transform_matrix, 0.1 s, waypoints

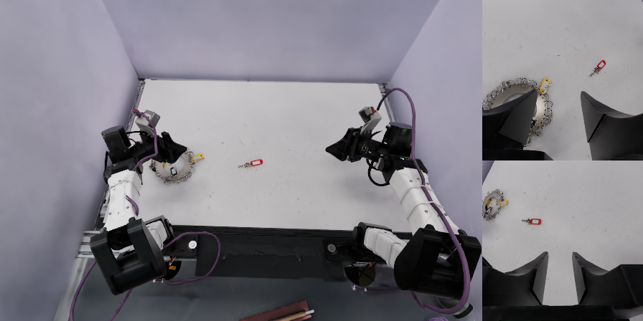R 284 -226 180, 67 62 -42, 46 -78 -42, 36. L 281 283 182, 77 -55 -33, -47 -83 29, 65. Camera -186 41 880, 51 3 -86, 3 -100 -2
right matrix: 0.586 0.458 0.669 0.284 -0.092 -0.782 0.616 -0.226 0.805 -0.423 -0.416 0.180; gripper: 0.036
left matrix: 0.433 -0.474 0.767 0.281 0.064 -0.832 -0.551 0.283 0.899 0.288 -0.329 0.182; gripper: 0.065

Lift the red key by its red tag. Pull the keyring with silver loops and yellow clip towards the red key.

right matrix: 0.458 0.741 0.491 0.295 0.123 -0.600 0.790 -0.172 0.880 -0.301 -0.366 0.167
left matrix: 0.345 -0.610 0.713 0.301 -0.041 -0.769 -0.638 0.299 0.938 0.191 -0.291 0.178; gripper: 0.064
